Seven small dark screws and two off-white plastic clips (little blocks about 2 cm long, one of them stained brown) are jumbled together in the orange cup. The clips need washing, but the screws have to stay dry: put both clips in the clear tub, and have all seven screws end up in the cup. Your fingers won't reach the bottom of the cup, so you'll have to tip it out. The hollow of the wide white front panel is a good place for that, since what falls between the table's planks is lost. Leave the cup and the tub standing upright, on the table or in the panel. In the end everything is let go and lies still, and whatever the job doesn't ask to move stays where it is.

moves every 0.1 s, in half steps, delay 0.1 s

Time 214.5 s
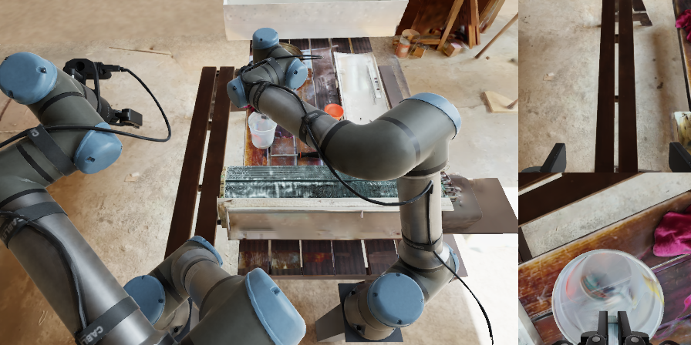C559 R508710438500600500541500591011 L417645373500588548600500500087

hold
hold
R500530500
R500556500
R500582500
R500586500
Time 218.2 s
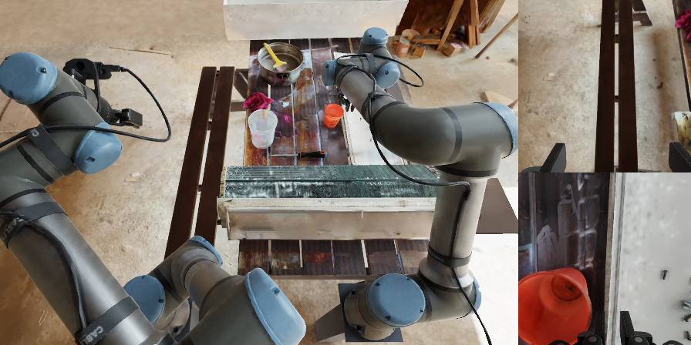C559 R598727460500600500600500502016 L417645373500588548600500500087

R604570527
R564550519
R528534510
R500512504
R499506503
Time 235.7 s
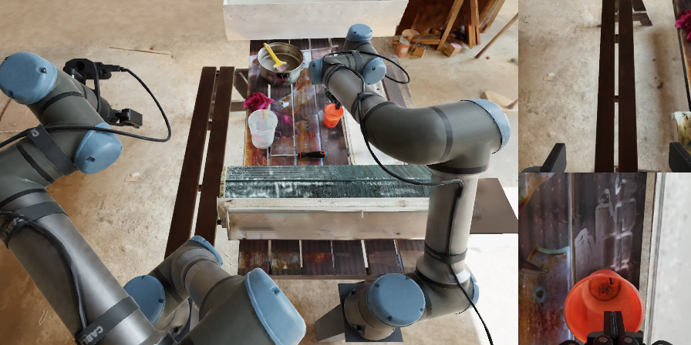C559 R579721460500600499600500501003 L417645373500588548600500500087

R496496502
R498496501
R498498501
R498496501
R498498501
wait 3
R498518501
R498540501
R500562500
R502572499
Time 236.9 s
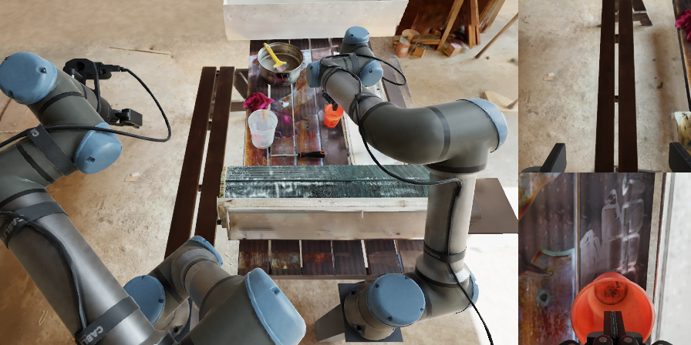C559 R578725460500600500600500501003 L417645373500588548600500500087

R502558499
R502542499
R502520499500500500514
R502514499500500500506
R502506499500500500506
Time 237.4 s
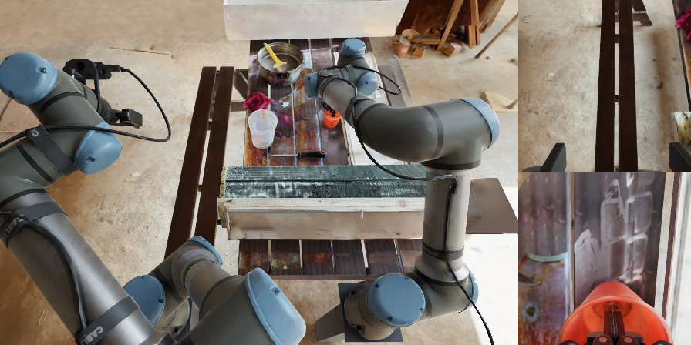C559 R578734460500600500600500501008 L417645373500588548600500500087

R502504499500502500494
R502504499
R502504499
hold
hold
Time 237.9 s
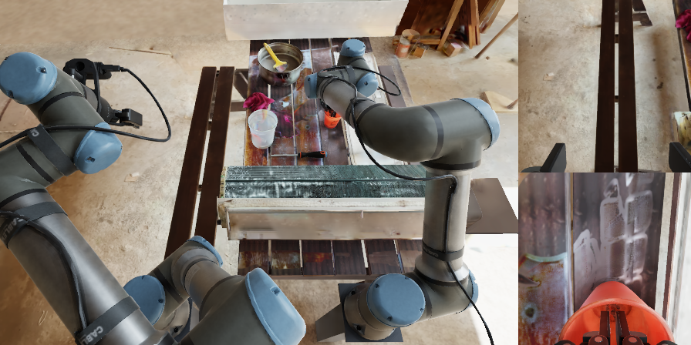C559 R578734460500600500600500500008 L417645373500588548600500500087

R500486500
R500468500
R516430492500494500500
R533404485500490500500
R575424466500478500511
R602460454502472499511
R623502441502470499510
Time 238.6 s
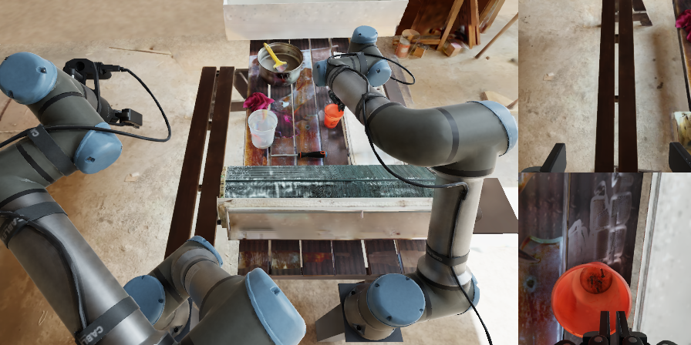C559 R586721456500600499600500509014 L417645373500588548600500500087

R624512443502472499500
R617536444500480500500
R614548446500486500500
R599562451
R591566458
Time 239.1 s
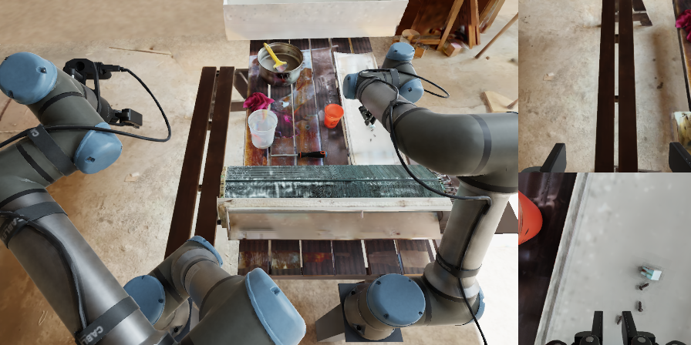C559 R613728443500600500597500526019 L417645373500588548600500500087

R554550474
R525536487
R502512499
R500506500
hold
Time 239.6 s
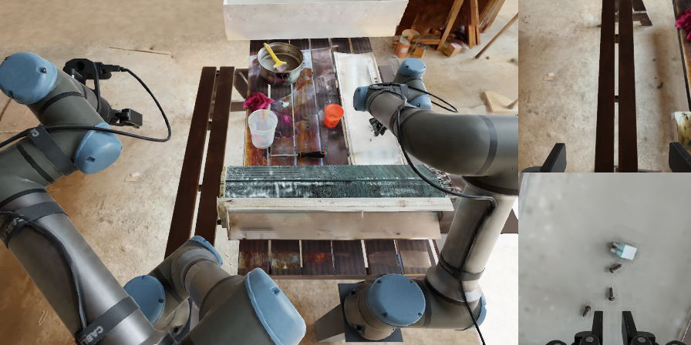C559 R622737439500600500596500526019 L417645373500588548600500500087

hold
R497508508500494500500
R497514515500486500500
R495520521500484500500
R495520516500488500500
R496522509
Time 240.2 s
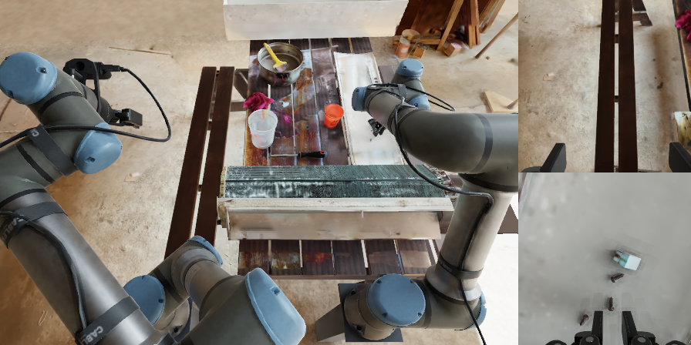C559 R622739441500600500594500533019 L417645373500588548600500500087

R498520505
R497516504
R498512501
R497508499500500500481
R497504499500500500481
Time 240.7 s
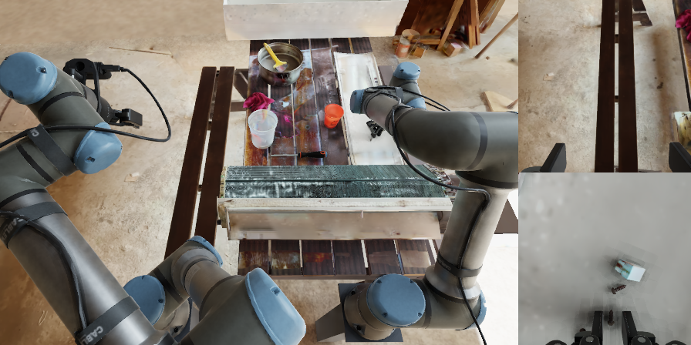C559 R622743442500600500594500534019 L417645373500588548600500500087

R497504499500500500482
R498502501
hold
hold
hold
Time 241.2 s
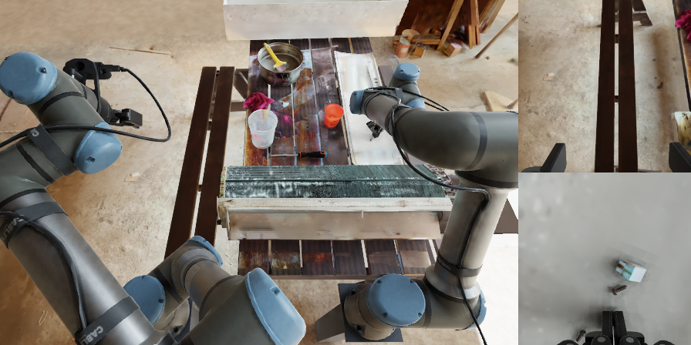C559 R622743442500600500594500534005 L417645373500588548600500500087

R490486503
R483470506
R461432516
R448404525
R422396536
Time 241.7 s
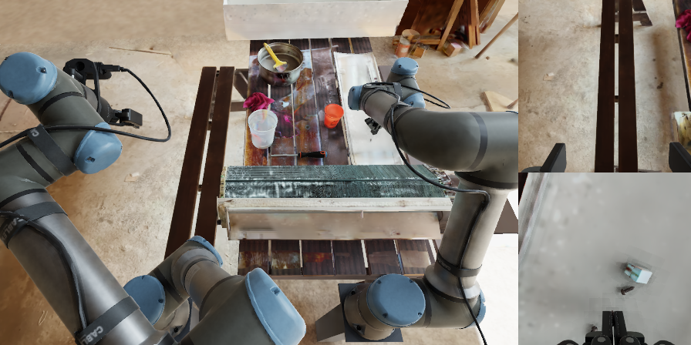C559 R617737443500600499594500534005 L417645373500588548600500500087

R408406541
R388434549
R380454551
R376482553
R380496551
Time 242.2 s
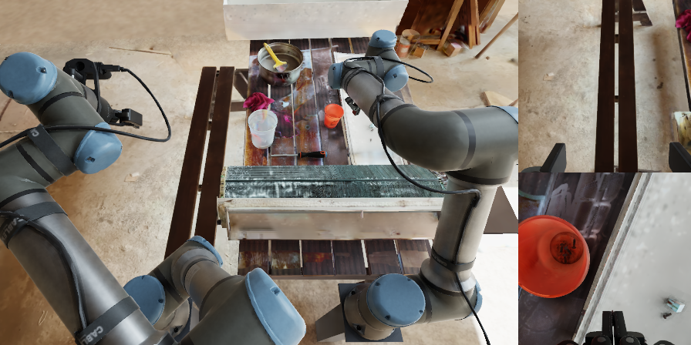C559 R594721453500600500594500534005 L417645373500588548600500500087

R409502538
R438502528
R472500512
R488500506
hold
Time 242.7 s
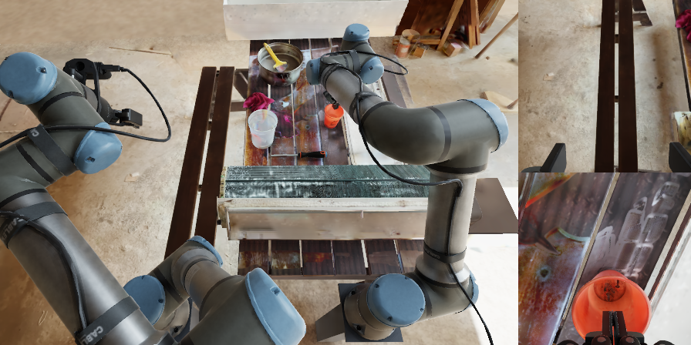C559 R578721460500600500594500534005 L417645373500588548600500500087

hold
R500518500
R500538500
R501562497
R501568497
R501556497
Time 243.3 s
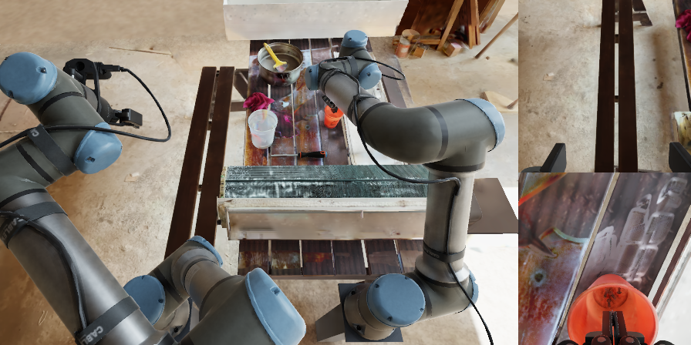C559 R578728460500600500594500534005 L417645373500588548600500500087

R502538499
R502518499500500500514
R502510499500500500506
R502504499500500500506
R502502499500500500495
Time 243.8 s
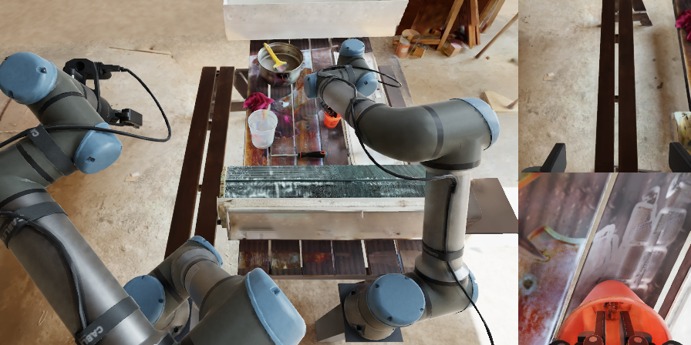C559 R578734460500600500594500534013 L417645373500588548600500500087

hold
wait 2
R500486500
R500470500
R512432492500508500500
R524404485500516500500
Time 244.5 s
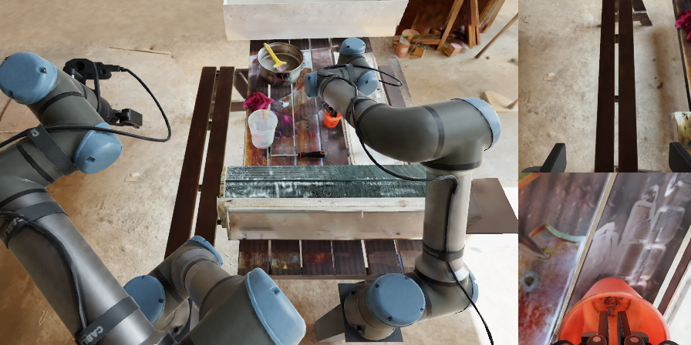C559 R579732459500600499594500534010 L417645373500588548600500500087

R561422462502540499508
R589458445502558499508
R609500432502564499508
R607512433500558500500
R602536436500540500500
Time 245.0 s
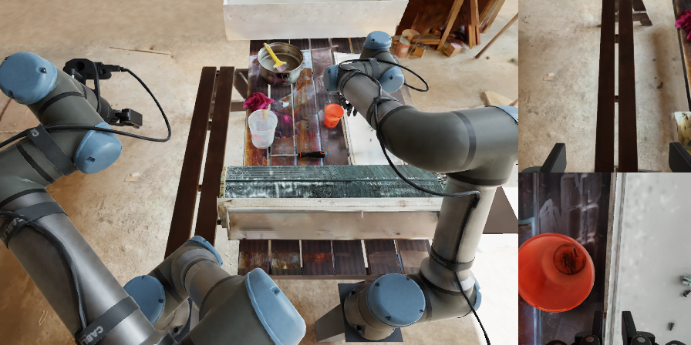C559 R595722449500600500600500499019 L417645373500588548600500500087

R599548438501528502500
R585562447501512502500
R576566452
R543548474
R520534487
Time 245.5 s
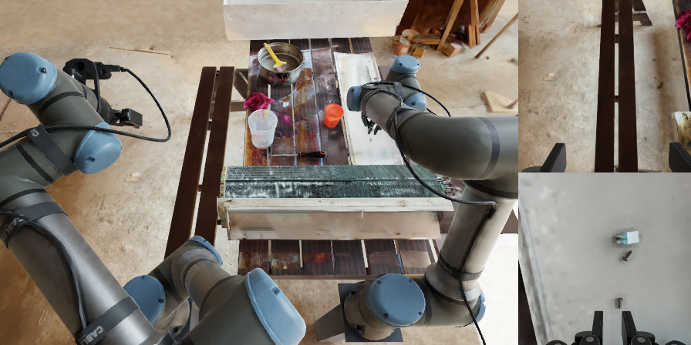C559 R615734437500600500599500483019 L417645373500588548600500500087

R500512500
R500506500
hold
hold
R499506503499506498500
R499512507499512498500
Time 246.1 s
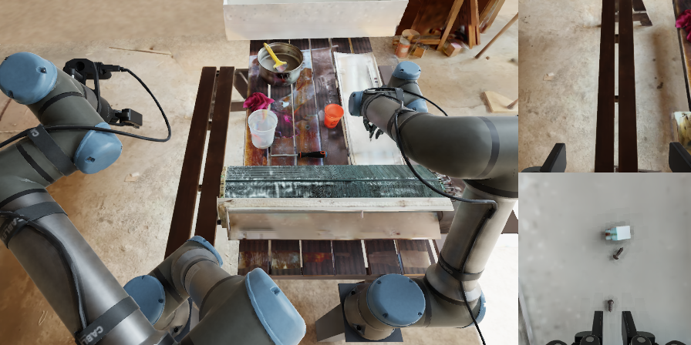C559 R616737436500600500598500482019 L417645373500588548600500500087

R500520509500514500500
R500522509502512499500
R500522504502506499500
R500522500
R498516501
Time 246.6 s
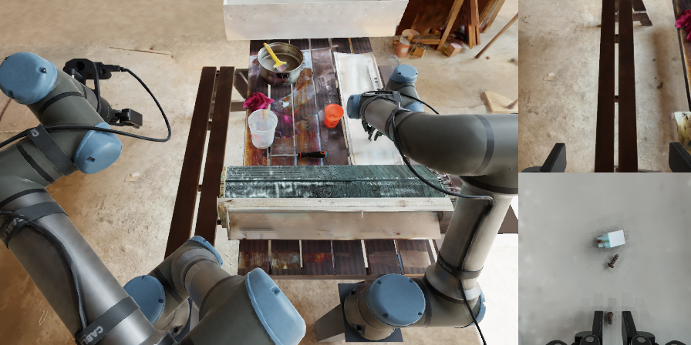C559 R617741437500600500597500474019 L417645373500588548600500500087

R497512499
R498506501500500500481
R497504499500500500481
R498502501500500500482
hold
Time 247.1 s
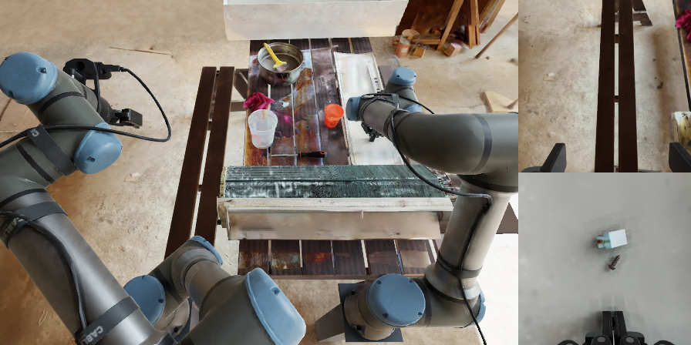C559 R617743437500600500597500475005 L417645373500588548600500500087

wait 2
R491486505
R484472508
R467436519
R455408530
R433398544
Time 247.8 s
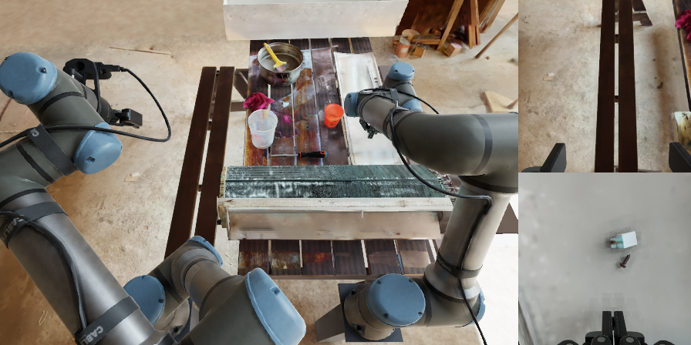C559 R612734440501600500597499475005 L417645373500588548600500500087

R420406550
R402434559
R393454564
R390484566
R392496565
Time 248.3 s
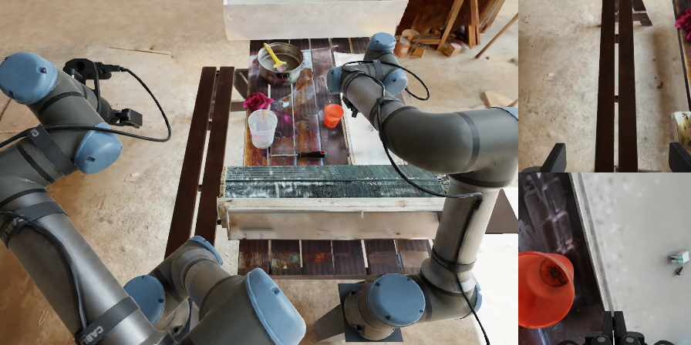C559 R593721451501600500597500475005 L417645373500588548600500500087

R419502548
R443502534
R476500515
R488500508
hold
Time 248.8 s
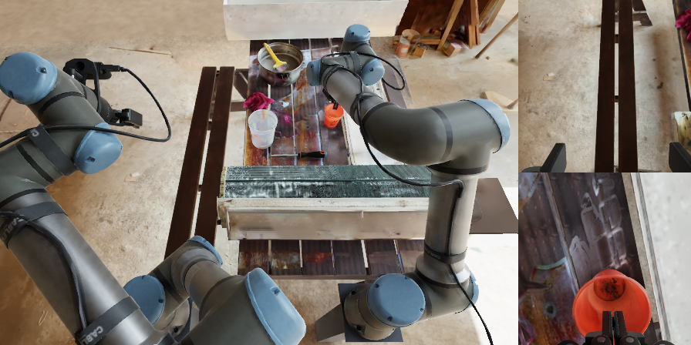C559 R578721460501600500597499475005 L417645373500588548600500500087

hold
R500520500
R502540499
R502562499
R502566499
R502554499
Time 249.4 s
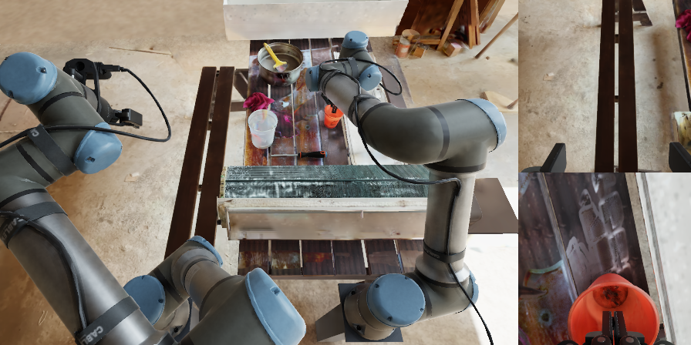C559 R578728460501600500597500475005 L417645373500588548600500500087

R502538499
R502518499498500501514
R502510499498500501506
R502502499500500500506
hold
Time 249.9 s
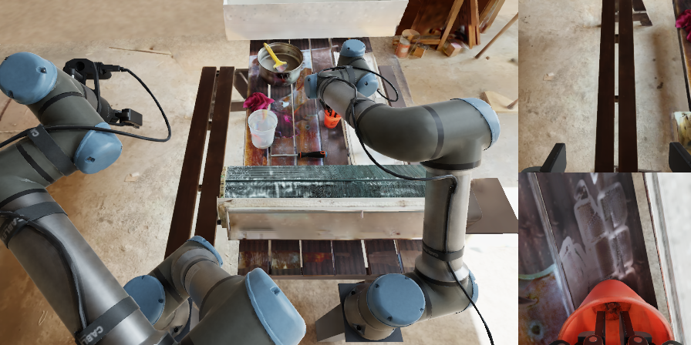C559 R578735460500600500597500475013 L417645373500588548600500500087

hold
hold
hold
hold
R500484500
R500468500
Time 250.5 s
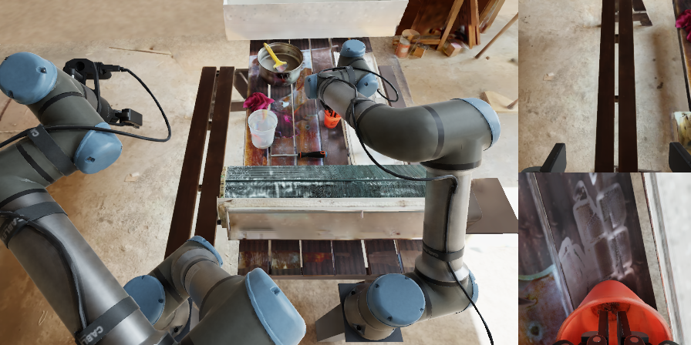C559 R579734460500600500597500475010 L417645373500588548600500500087

R509432500500516500500
R520410499500534500500
R541428497500568500511
R555464494501592502511
R566494493501608502511
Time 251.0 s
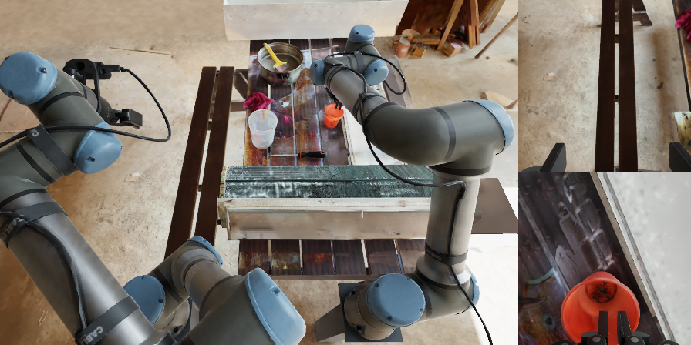C559 R583721459500600500586500450016 L417645373500588548600500500087

R567498490500608500500
R571506490500608500500
R578512489500608500500
R595538487500590500500
R605556486500572500500
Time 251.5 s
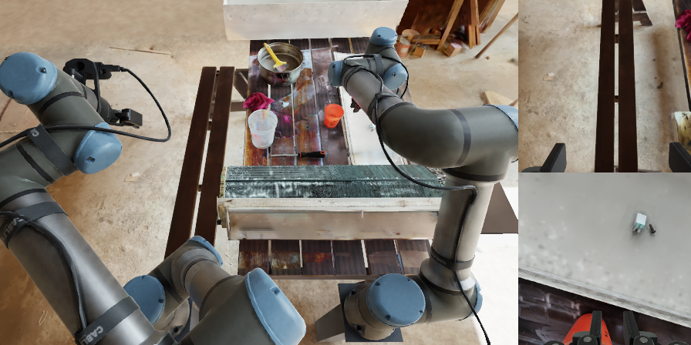C559 R599721457500600500519500402022 L417645373500588548600500500087

R603576485500540500500
R590582487500520500500
R552562491
R522540495
R502516499
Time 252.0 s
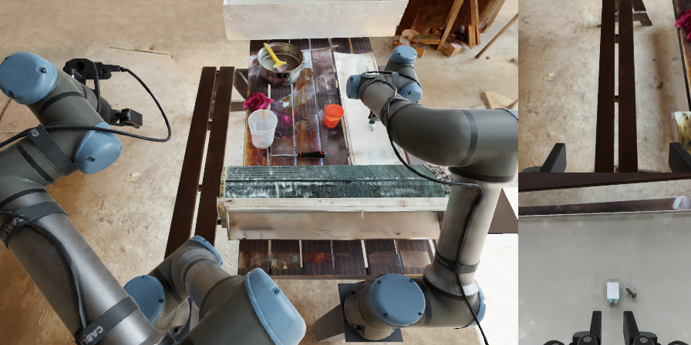C559 R617735455500600501494501400022 L417645373500588548600500500087

R502512499
R502506499
R502504499
R502504499
R502504499
R502504499
hold
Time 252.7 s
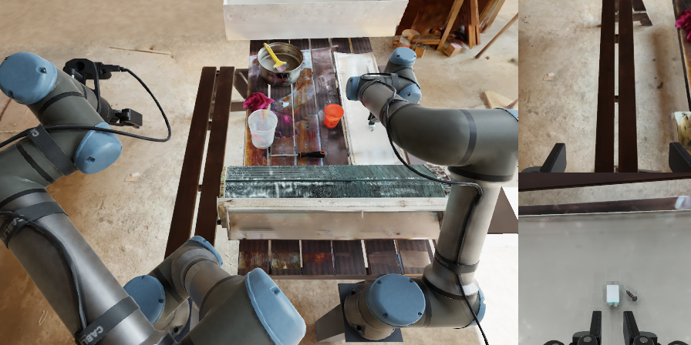C559 R617736455500600500494500400022 L417645373500588548600500500087

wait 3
R508506498
R517512498
R520518499
R515518499
R506518499
R504518498
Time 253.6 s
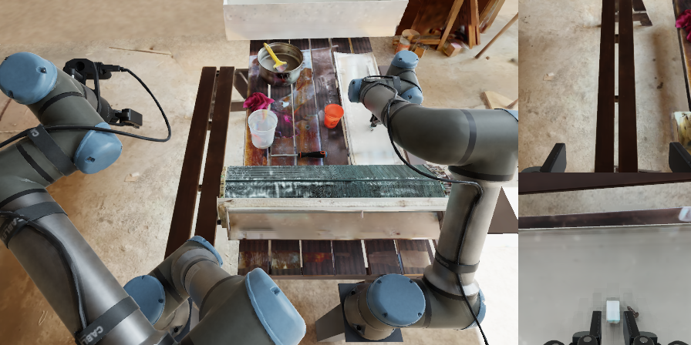C559 R620740455500600500494500400022 L417645373500588548600500500087

R500514500
R500510500
R500504500500500500478
R500504500500500500478
R500502500500500500479
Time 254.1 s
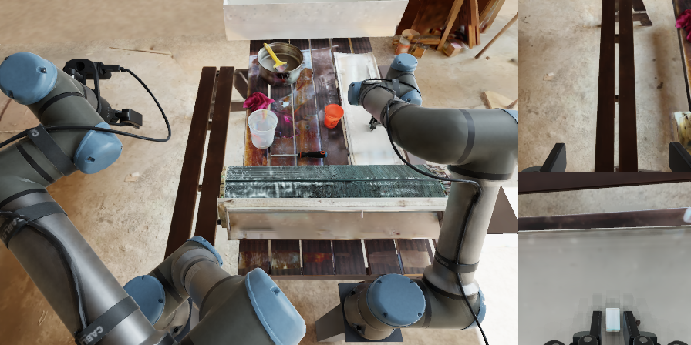C559 R621742454500600500494500400016 L417645373500588548600500500087

R500502500498500501489
R500502500498500501489
R500502500498500501489
hold
hold
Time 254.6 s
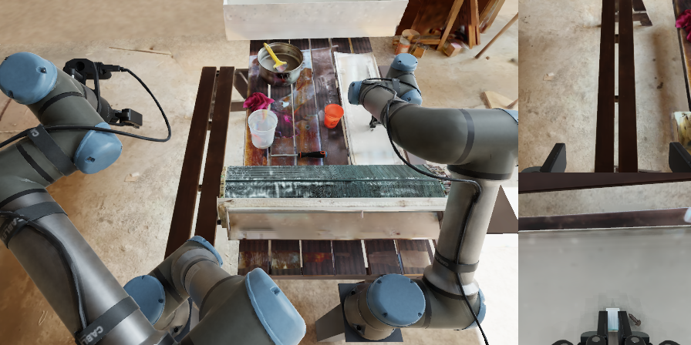C559 R621742455500600500494500400011 L417645373500588548600500500087

R487488497
R473476496
R441442490
R418416489
R399396487
R394394487
R389400485
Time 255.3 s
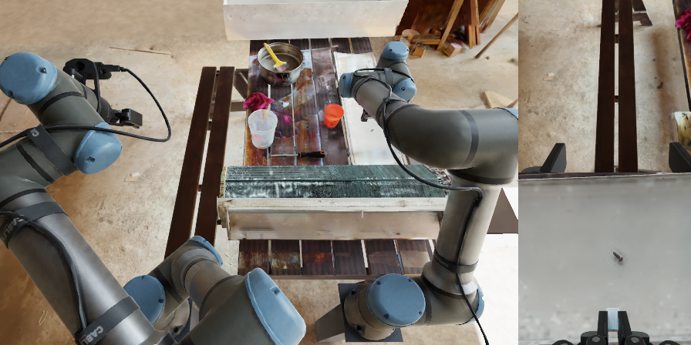C559 R606728452499600499494499400011 L417645373500588548600500500087

R383402486
R373424485
R366436484
R358464481
R354478479
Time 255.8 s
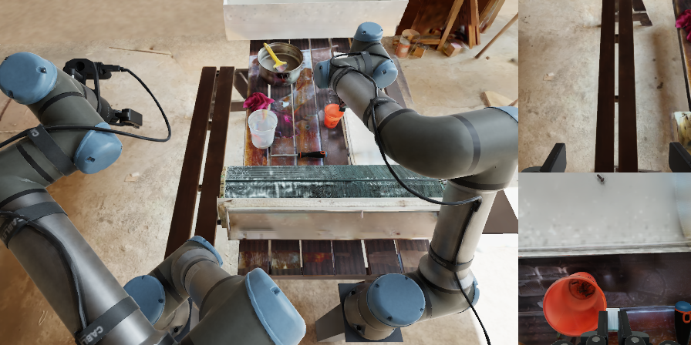C559 R578711448499600499494499400011 L417645373500588548600500500087

R352492480
R354496479
R352500480
R351500478
R352500480
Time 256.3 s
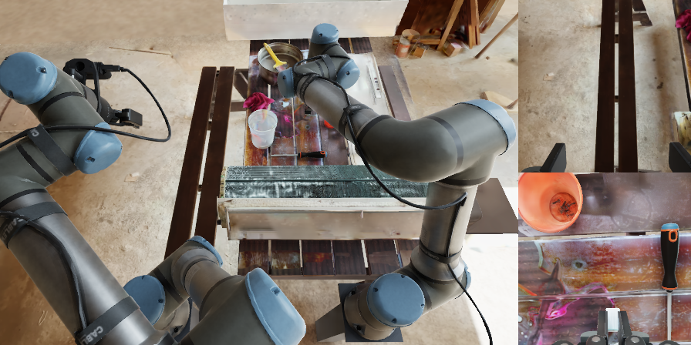C559 R542710443500600499494499400011 L417645373500588548600500500087

R352498480
R356500482
R360500482
R396500486
R425498489
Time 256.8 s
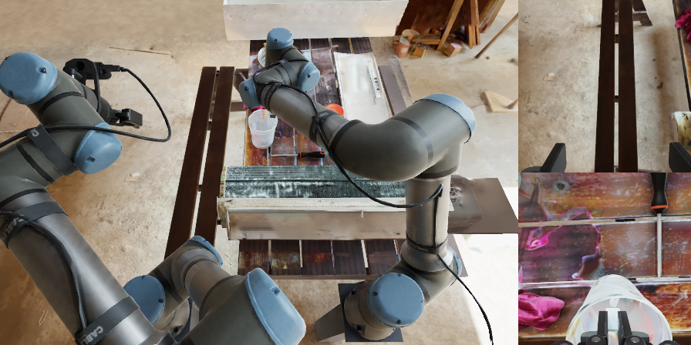C559 R513710439500600499494499400011 L417645373500588548600500500087

R466498495
R483498498
hold
hold
R498526501
R498552501
